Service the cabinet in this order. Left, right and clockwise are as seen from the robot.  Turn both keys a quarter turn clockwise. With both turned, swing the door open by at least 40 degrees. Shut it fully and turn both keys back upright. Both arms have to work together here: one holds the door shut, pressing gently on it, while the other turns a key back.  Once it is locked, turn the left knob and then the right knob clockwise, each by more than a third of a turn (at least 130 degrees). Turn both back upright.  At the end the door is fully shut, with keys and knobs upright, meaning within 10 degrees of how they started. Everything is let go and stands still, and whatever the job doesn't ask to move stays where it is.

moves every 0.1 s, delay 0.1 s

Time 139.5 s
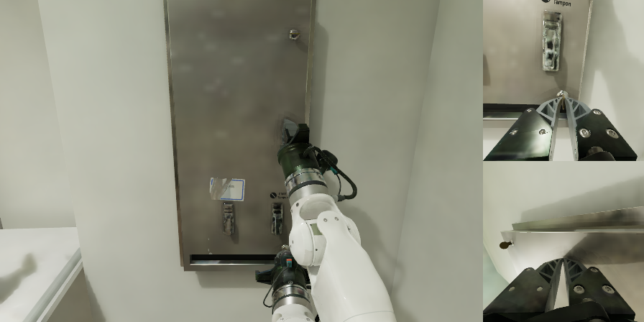C517 R523531434486446583491584553000e548599299 L528614431509500600599493491006e484623286

R504491486498501499500 L499499490500501500507
R505475485498500498500 L498500484
R507466484499501498500 L497499482
R507465484499501498500 L495499490501506502485e476515497
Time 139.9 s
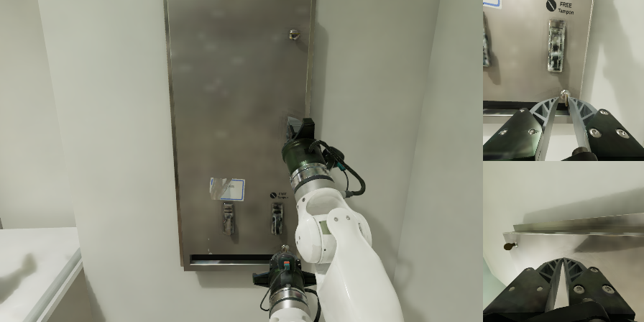C517 R524527430486450586493587549000e549603298 L527614427509501600599493491015e481627284

R506462483499501497500 L491499498501511503485e466511502
R506462484499501497500 L486499502502510504500
R505461486499501498540 L489498504502510503500
R505460488499501498540 L489499506501511503500
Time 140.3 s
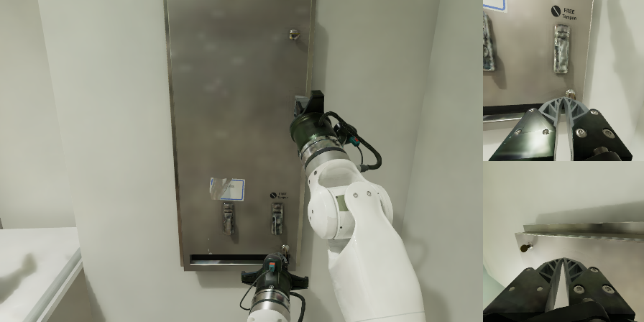C517 R527515425486454588496589546005e551599299 L523614426522500598598497478000e471631284

R505460489500500498537 L487498507501510503500
R504458494501500499517 L488496509501510501500
R502459500500500500506 L490498510500511500500
R501460501 L488499511500510501500
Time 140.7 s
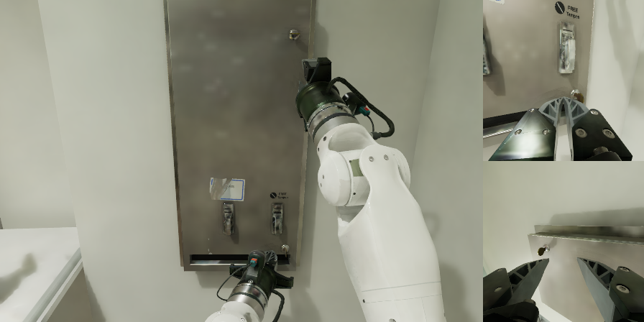C517 R528502423485456589498590544046e551589301 L519614429537500593593500463000e462630287

R500462500 L489499512500509501500
R500469500 L492499511500509500500
R500478500 L494499508500506500500
R500487498 L491498506
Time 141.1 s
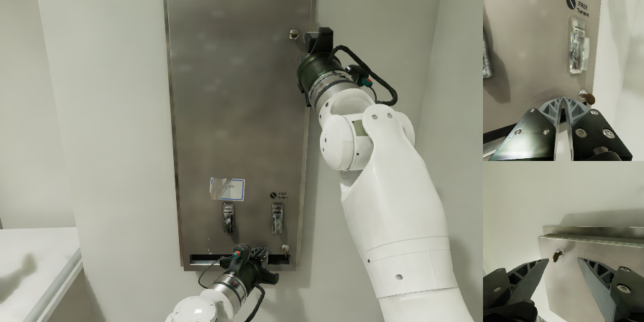C517 R528490424485456589498590544047e551577300 L515614433549500587587500451000e457624291

R499494498 L491498503
R499498499 L492498502
R500498499 L494498502
L494498502
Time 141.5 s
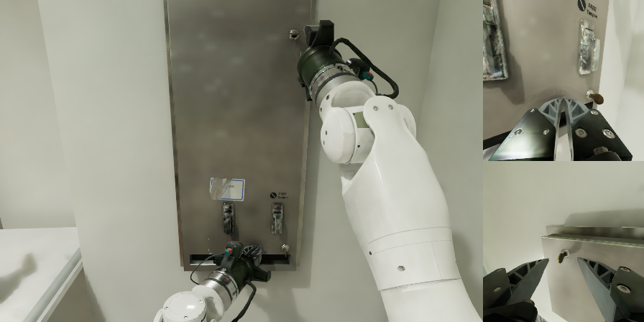C517 R528488424485456588498590545047e551574300 L512613434550500586586500450000e455622292

L492498502
L493498502
L492498503
L490497504
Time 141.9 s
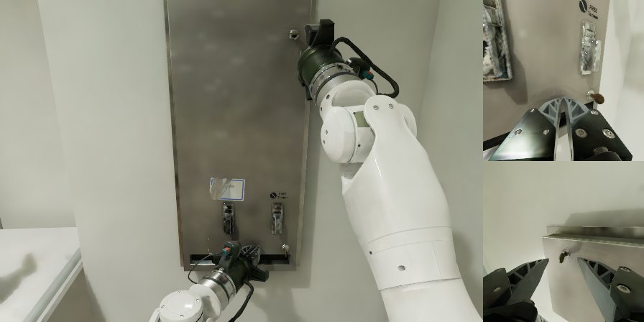C517 R528488424485456588498589545047e551574300 L511613434551500586586500449000e455622292

L489497504
L490497504
L490498504
L491498504
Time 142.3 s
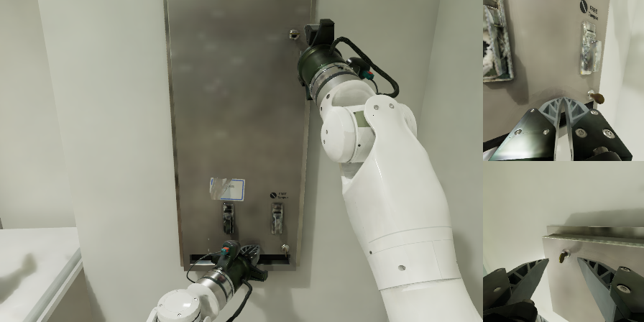C517 R528488424485456588498589545047e551573300 L511613434552501585585500448000e454621292

L491498504
L491497504
L491498504
L491498504
L491498504
R499497505 L491498504
R498493510 L491497504
R498492508 L491498504
R497491504 L491498504
R497493503 L491498504
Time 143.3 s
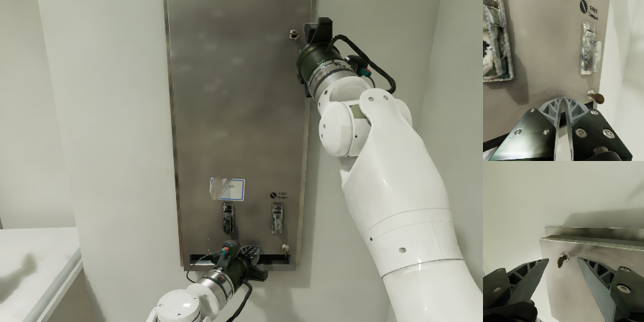C517 R528487427485456589498590544047e551566298 L511613434552500585585500448000e454621292

R497496503 L491498504
R497495503 L491498504
R497496502501500500472 L491498504
R497495500501500500472 L491498504
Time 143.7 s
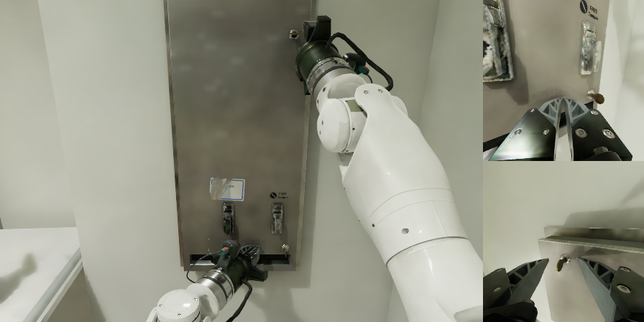C517 R528486430485456588498589545042e551558295 L511613434552500585585500448000e454621292

R497495498501500500483 L491498504
R498498500 L491498504
R498499500 L491497504
R498500501 L491498504
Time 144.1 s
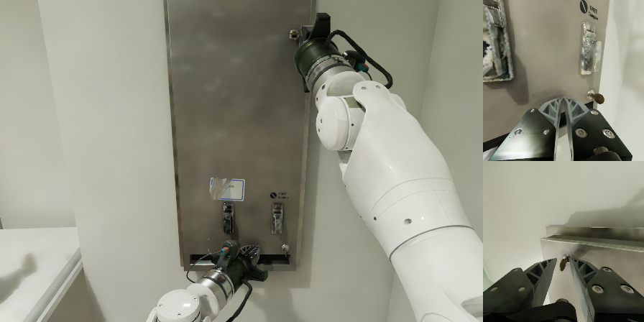C517 R528485429486455588498589545020e551554293 L511613434552500585585500448000e454621292

L491498504
L491498504
L491498504
L491498504
R500500501500500500487 L491498504
R500500501500500500487 L491498504
R500500501500500500494 L491498504
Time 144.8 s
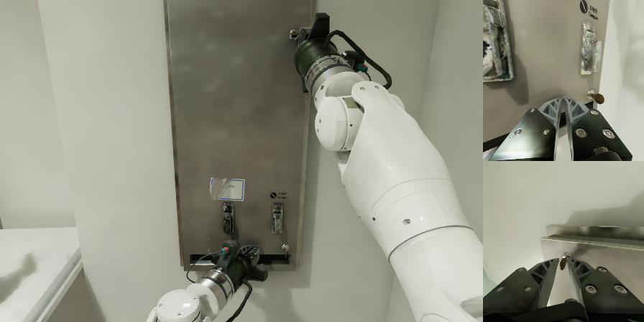C517 R528484429486454588498589546009e551554293 L511613434552500585585500448000e454621292

R500502502 L491498504
R500502502503511479500 L491497504
R500502502506522458500 L491497504
R500502502507525451507 L491498504
